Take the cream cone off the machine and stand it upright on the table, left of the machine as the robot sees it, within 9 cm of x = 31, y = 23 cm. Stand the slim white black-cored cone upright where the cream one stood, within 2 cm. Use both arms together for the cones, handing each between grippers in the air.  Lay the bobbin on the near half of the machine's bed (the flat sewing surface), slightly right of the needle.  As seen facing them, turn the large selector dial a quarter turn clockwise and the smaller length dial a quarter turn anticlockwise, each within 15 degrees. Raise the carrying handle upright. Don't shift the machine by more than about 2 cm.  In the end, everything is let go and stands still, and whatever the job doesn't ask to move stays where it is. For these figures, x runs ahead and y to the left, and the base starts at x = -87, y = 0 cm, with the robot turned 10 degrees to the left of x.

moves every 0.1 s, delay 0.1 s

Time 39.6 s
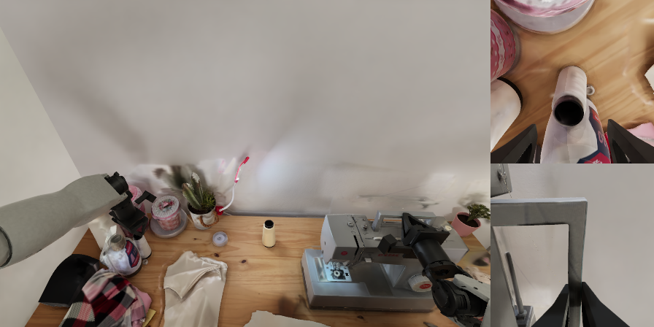C538 R611628358505504600499400504011e665595218 L406680384503600505582500443060e388582284 E500538

hold
R499500500500500500530 L499510500
R499500500500500500530 L498520500
R499500500500500500524 L499525499
R502500501500500500506 L502527497
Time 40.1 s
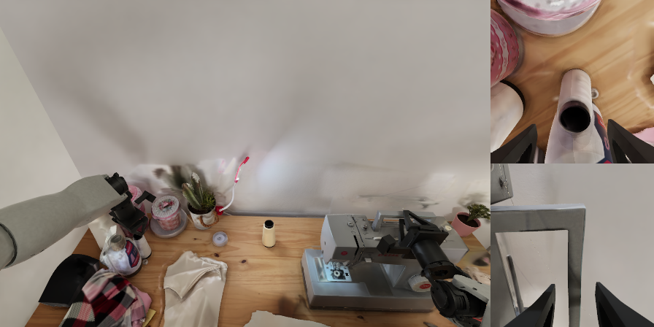C538 R610628358504504600500400504038e665594217 L405684385503600506583500444060e390585284 E500538

R502500486 L502523497e510519500
R501500470 L501519499e509518499
R500502470 L500516496
R498505471 L500511495
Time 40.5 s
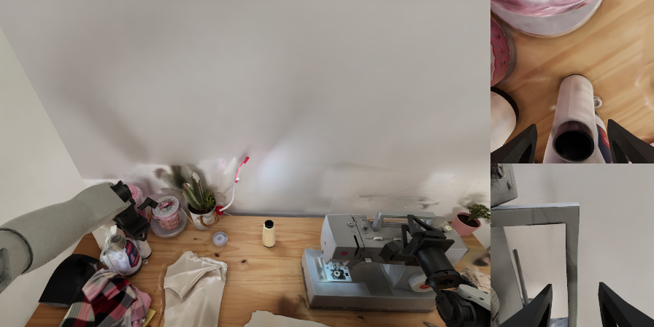C538 R609629348504505600500400505039e667589214 L406691384503600505583500444060e393590284 E500538

R494503468 L501503499
R492502464
R483506468499496505509 L501500500500500500462
R476509475498492510509 L501500500500500500462
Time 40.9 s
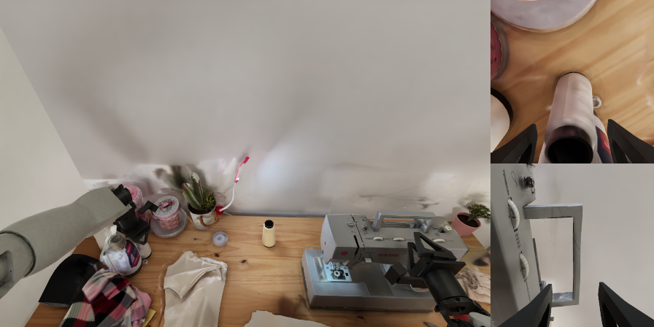C538 R604630336501505600505400505045e669584210 L405692383503600505583500444042e393591284 E500538

R476508481498492510505 L501500500500500500477
R474507484499493509509e496511490 L500500501500500500485
R470508486499493510509e493519489 L500500501500500500485
R467512485498493511505 L500500500500500500485
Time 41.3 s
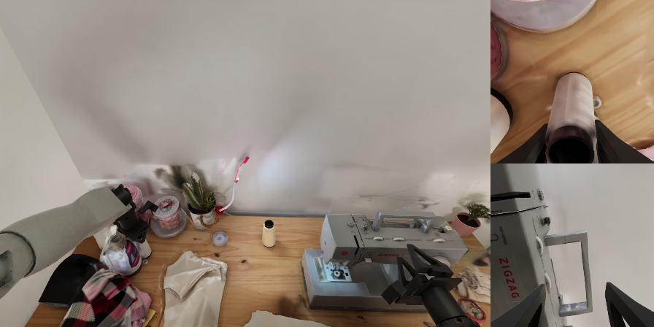C538 R595631331491504600515401505055e669585207 L406692384503600505583500444038e393590284 E500538

R465514484497493512509 L500494502
R466508487499493512508 L500488504
R468507488500493511505 L500484506
R468508489499492511509 L500476503
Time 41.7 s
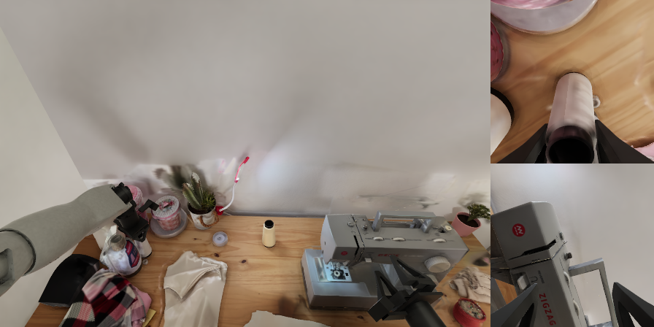C538 R581636326481504598530405510063e665594204 L406689385503600504583500444038e392589285 E500538

R467510489499492512509 L500470500
R472508492499493511505 L498472499
R471508494499493510506 L507474498502499499490
R470511495499493510505 L520476495504498498490
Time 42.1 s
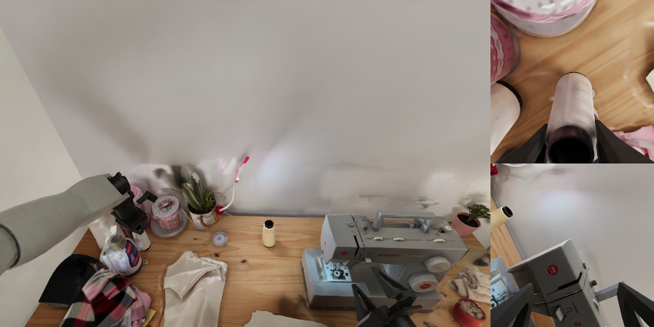C538 R568640321469502595543411516073e661602202 L407679385503600506583501444038e388582284 E500538

R471510496499493510500 L528475494504498497490
R468512497498493510500 L529474497505499498490
R468513498498492509500 L532475499507498497490
R467514500499492509500 L535480496506498496490
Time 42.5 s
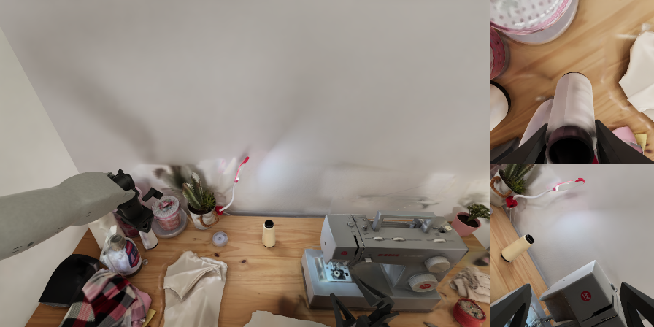C538 R553645318457499590554419525075e654612201 L421669383507599514585501447038e383574282 E500538

R479508501500496506500e485520498 L520493493502499498490
R480509503499496506500e483521499 L518496491502499499490
R474513502498493508500 L525491492505498498490
R468518502497492510500 L535488488505498496490
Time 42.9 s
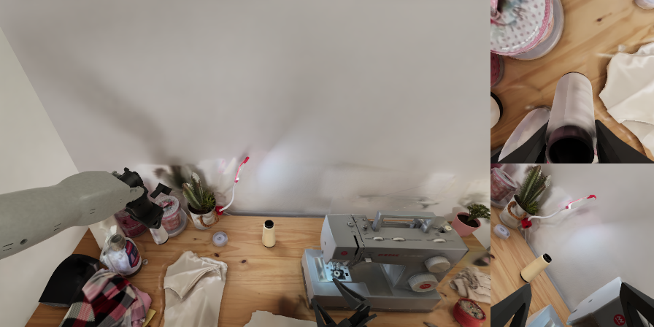C538 R545649318451496587558424530075e648619202 L428666380508598519586503450038e381572280 E500538

R470516504498493509500 L536490486504498496490
R474512505499493508500 L534493485504498497490
R476511505499494508500 L534494483504498496490
R487507504499497504500 L533494483504500496490e496511490
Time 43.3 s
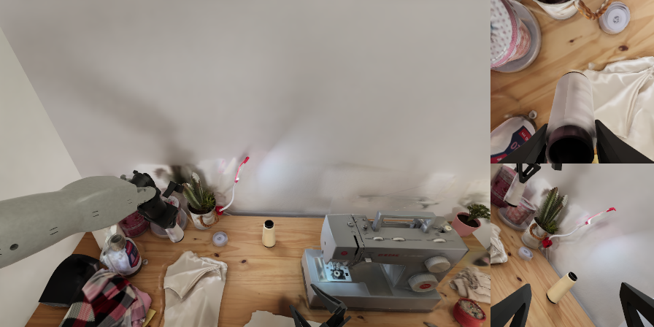C538 R534656318443492582563433538075e641627203 L443661376513596526588501452038e379574277 E500538

R495502503 L533494482504502496490e496510491
L532496481504502497490
R501499502 L532499478503503497490
L533496479504504496490
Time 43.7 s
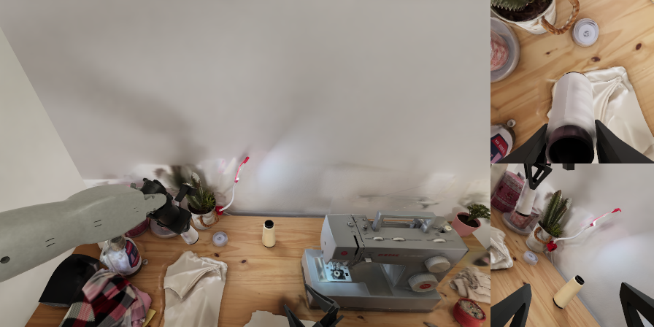C538 R532657319443492581564434539075e639629204 L456658369518593531586500450038e378577274 E500538

L532494481505504496490
L531494480505503496490
L531495479504503496490
L531496477504504496490
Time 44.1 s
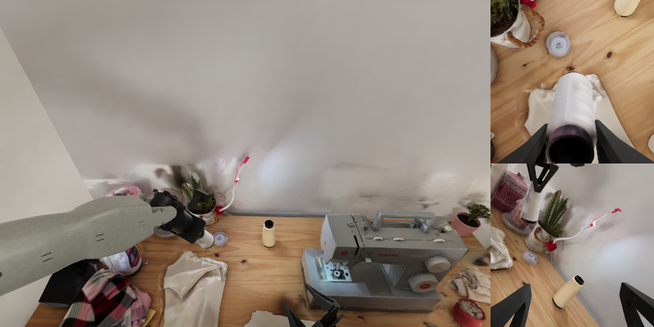C538 R533657319442493581564433539075e639629204 L471655361526589537583499445038e377578272 E500538

L531496478504504497490
L531495478505504497490
L531495479505504496490
L532496478505504496490
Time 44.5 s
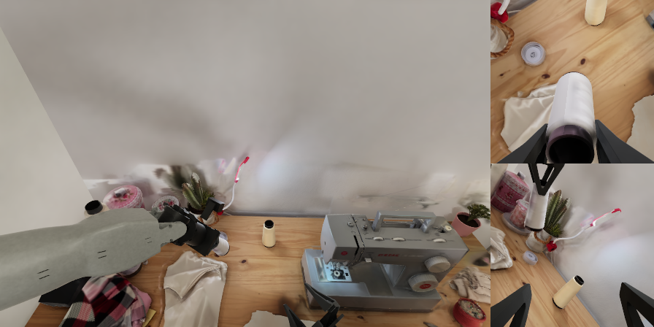C538 R533657319442493581564433539075e639629204 L481653353532585541581498441038e377580271 E500538

L532496478505504497490
L533496478504505497490e505515499
L534496477504505496490e506517499
L533498476504504496490
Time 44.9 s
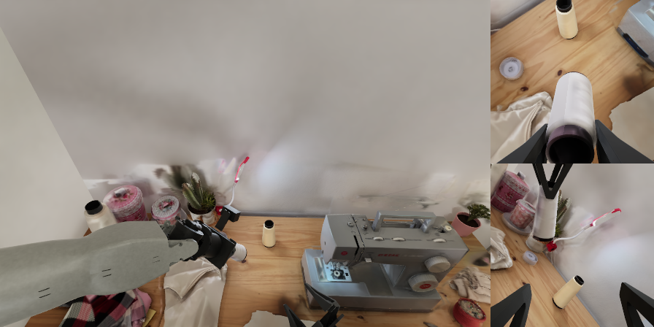C538 R533657319442493581564433539075e639629204 L495650345539580546577499436038e379584272 E500538

L532500474504504497490
L533496477505504497490
L532495479504504496490
L528496482504504497490
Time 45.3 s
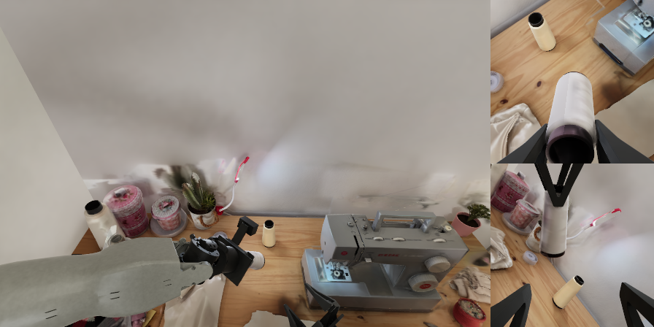C538 R533657319442493581564433539075e639629204 L505649337544576547574499433038e381589272 E500538

L521497486503503498490e507516499
L517498488503502498490e506515498
L514501487
L512502488501502499490
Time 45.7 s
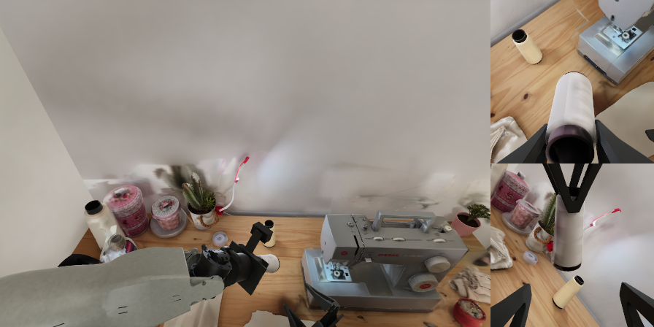C538 R533657319442493581564433539075e639629204 L513649332548573549572500430038e384593273 E500538

L511498493
L509497496
L508499495501501499490
L508498494
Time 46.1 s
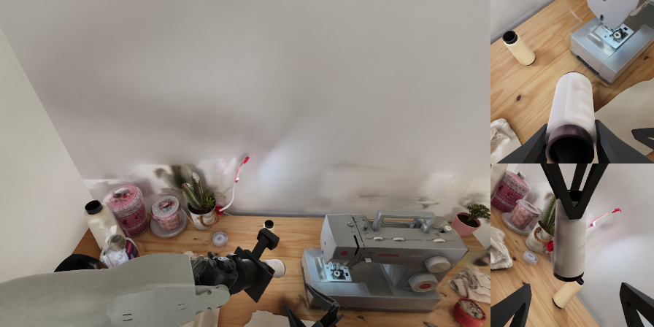C538 R533657319442493581564433539075e639629204 L516647330549572549571500429038e385594273 E500538

L507499494501501499490
L506499495
L504500497
L502500498e501506497
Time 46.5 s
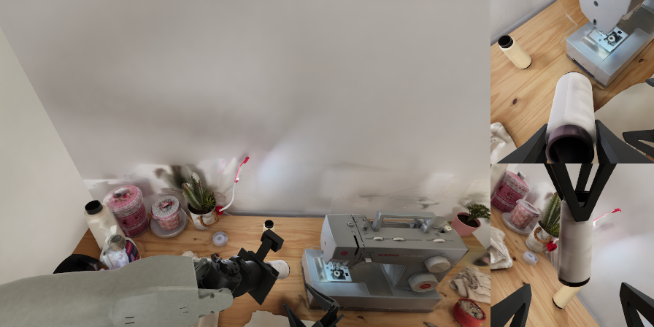C538 R533657319442493581564433539075e639629204 L517647329550571549570500429038e386595274 E500538

Le500505496
L501501498
L501501498
hold
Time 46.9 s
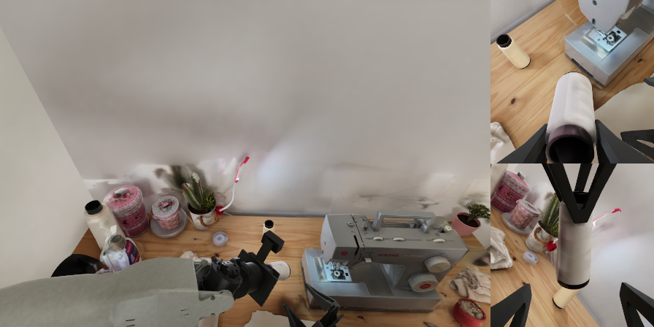C538 R533657319442493581564433539075e639629204 L518648329550571549570500429038e386596273 E500538

hold
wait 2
R492499511
R483498522
R477494531501500502500
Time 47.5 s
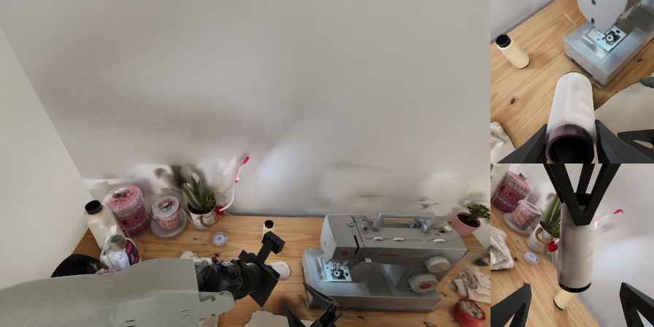C538 R530657322441493581563433540075e637631207 L518647329550571549570500429038e386596273 E500538

R476494533
R485496520
R488498515
R488501516
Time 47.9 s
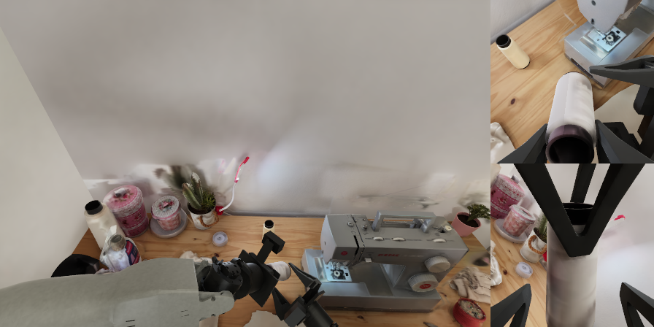C538 R524654332442491581564434539075e630637213 L518647329550571549570500429038e386596273 E500538

R491501512499500500460
R495497506500500501460
R499499501500500501469
R500501500500501500486
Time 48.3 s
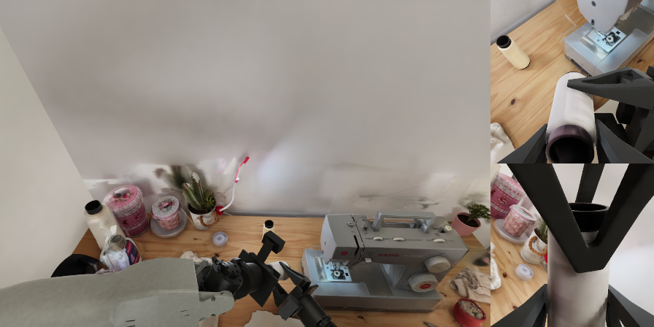C538 R521655335441492581564434540045e628638215 L518647329550571550570500429038e386596273 E500538

R501501500500501500486
R500502499500500500486
R500502499
hold
L500500500501500500519
L500500500501500500519
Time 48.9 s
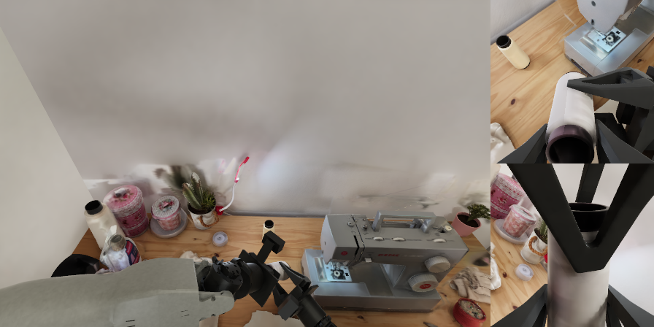C538 R521655335441492581564434540045e628638215 L518647329550571550570500429041e386596273 E500538

L500500500500500500514
hold
hold
hold
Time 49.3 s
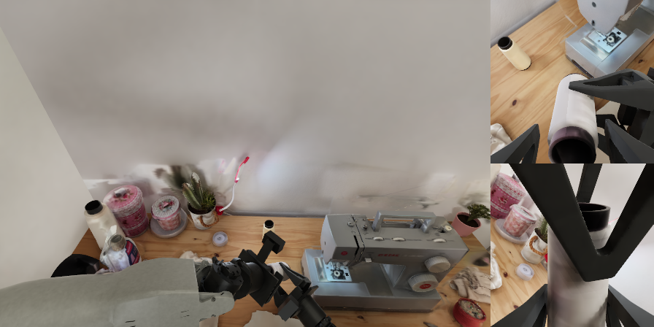C538 R521655335441492581564434540045e628638215 L518647328550570550570501429055e385595272 E500538

hold
L492490493
L485479485
L484480487
L476485495501496500500
L468489499501493500500
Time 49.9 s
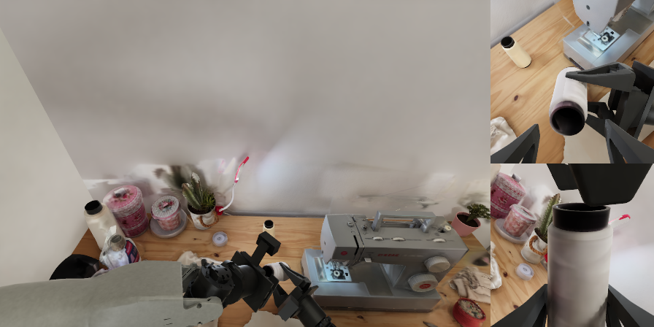C538 R521655335441492581564434540045e628638215 L511639325549570552572501430055e380592267 E500538

L475492498501494500500
R512492497497501502490 L475504507501490500500e491502483
R524483494495501505490 L476512514501486499500
R523485493497501504490 L480515510500489500500
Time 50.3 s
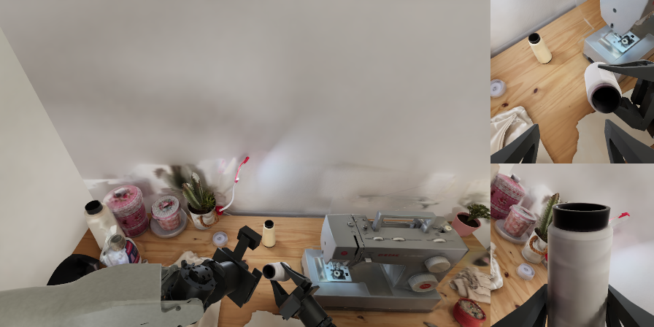C538 R526651334443493582567439542045e631635213 L502639328542567561581502441055e376591262 E500538

R525487492497501503490 L478517510499490501500
R526482491495500504490 L478514514501488500500
R528479487494500505490 L475515518501487499500
R520487493497500502490e516486489 L484512510500492500500
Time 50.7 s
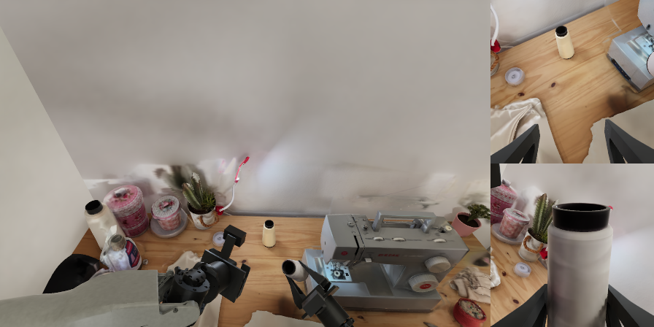C538 R535645331444495583571445544045e638630209 L495643333534567566588502453055e375592260 E500538

R519489492497500502490e515486488 L483512510500492500500
R522485490495500505490 L479512514501489500500
R527482487494500506490 L475514517501487500500e501511491
R520489493497500502490 L484512510500492500500e502510493
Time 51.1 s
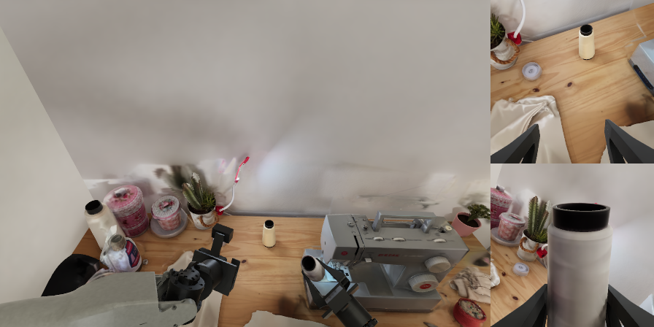C538 R546639328445497584575453547045e647621205 L486647340523565572594503467055e375594258 E500538

R520490494497500502490 L485514507500492500500
R525485494495501505490 L481516511500489500500
R532482492494501505490 L477514518501487500500
R522491495497501502490 L485511511500492500500
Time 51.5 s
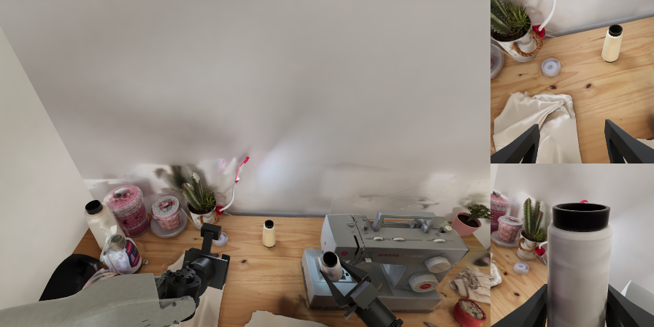C538 R554633327447498585578461548045e654612203 L479652344514564575598503479055e375597256 E500538

R521494496497499502490 L486511509501493499500
R526492495496498504490 L481512513501490499500
R535489496495498503490 L475515517501487500500
R523494498497499501490e517468500 L484511510500492500500e505511497
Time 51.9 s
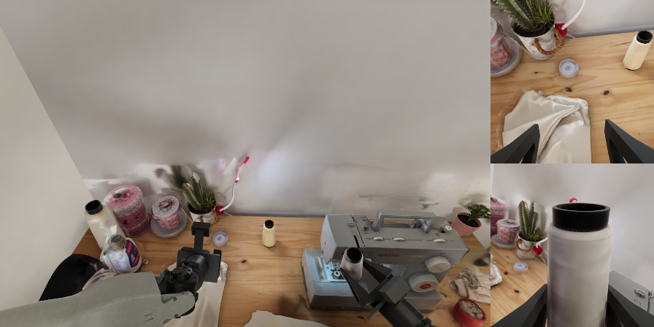C538 R567629326447500585580467550045e663597203 L471656350503563578600502494055e377600255 E500538

R521497497497498501490e514469502 L488510508500492500500e505513495
R527495498497497504490 L483516509500489500500
R536498498495496502490 L479520511500487500500
R526495502497498500490 L486514504499492501500
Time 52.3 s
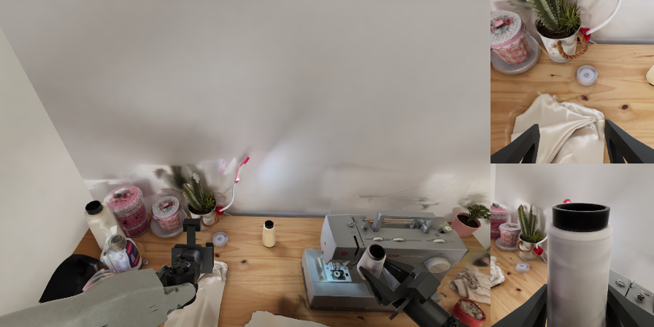C538 R575629325443501582579474555045e668585204 L465660355495562579600501505055e380605252 E500538

R525491504498498500490 L487513503500491500500e529546458
R527492503498496503490 L483518506500488500500e560585434
R536495504496496502490 L477526508500484500500e575596430
R527498505 L476530504499485500500e572589433
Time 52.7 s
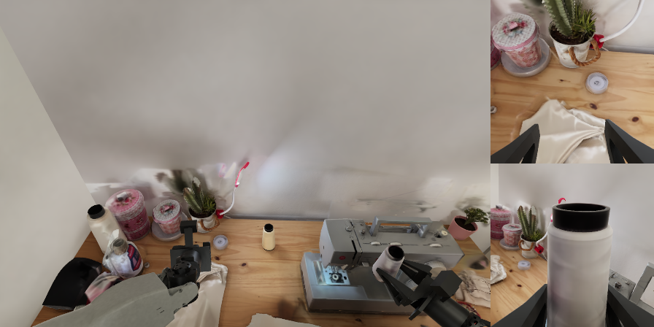C538 R586631328440502580578478558045e672573209 L463662358491559580599500511055e386617244 E500538

R526498504498497500490e507460520 L467536504498481500500e580588433
R531498503497496502490 L458540504498477500500e588583434
R541496507497496503490e503454523 L452543504498474500500e594578439
R535495510e502465518 L457542499497478499500e586565446
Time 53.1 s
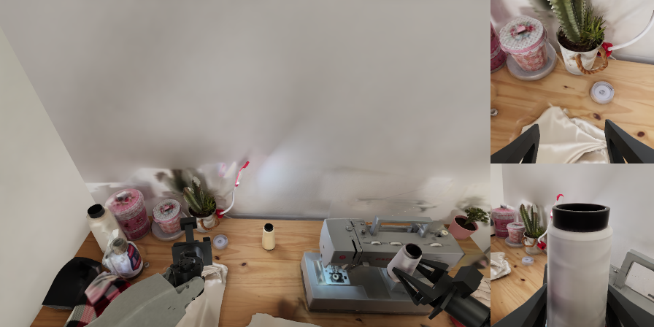C538 R598628330437502578576483562045e675557216 L459664363481557580597500523055e402633234 E500538

R531498507498498500490 L454548499496477499493e582555455
R529501502496496503490 L451553500496476500493e578545465
R536502503496496502490 L451555503497477500500e573537476
R527500507 L465545501497483499500e562528482
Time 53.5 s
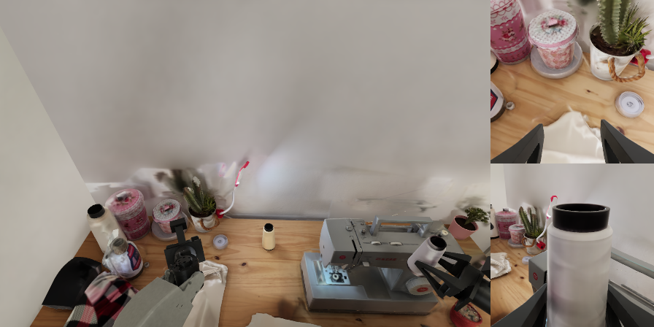C538 R608628330434504575574489566045e675548221 L448671365467557575592500540048e418644227 E500538

R524497507499498501490e501500495 L471543501497484499492e557522489
R527497505497497503490e501504491 L476540501498485499491e552517496
R538495508497497504490 L480538503499486499495e546512503
R532493512 L493524502500492499500
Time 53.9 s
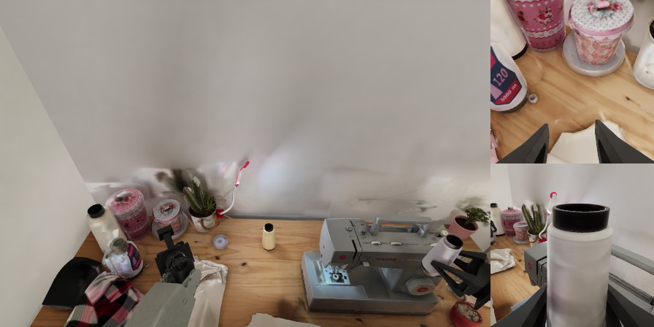C538 R618629331430505571571495570045e675547220 L435685366452558566581501559039e434650225 E500538

R527494516500499501490e501513493 L493519502500493499492
R525498515497496503490e501525490 L484520504501490500492e535505508
R534497521497496505490 L477525505501487501500e544505512
R531501531499499503490 L484530504500486499494e546503516
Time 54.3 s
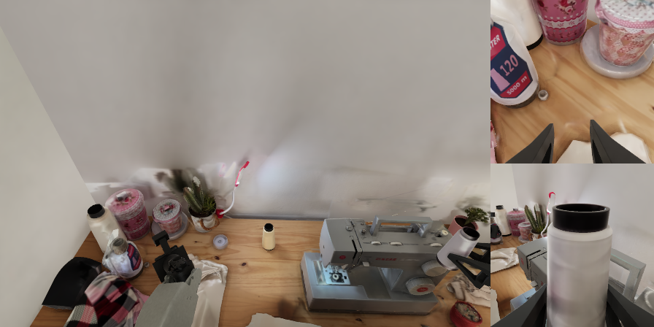C538 R630627337427505568568499573045e675553218 L426691367442556559572501569031e445652228 E500538

R517505534501498501490 L493532505499487498493
R508507532501497502490e488576494 L491526507500488499500
R507507527e488563498 L491512506501493500500e528498515
R507507530501499502490e484561505 L486509505500492500500e531497517
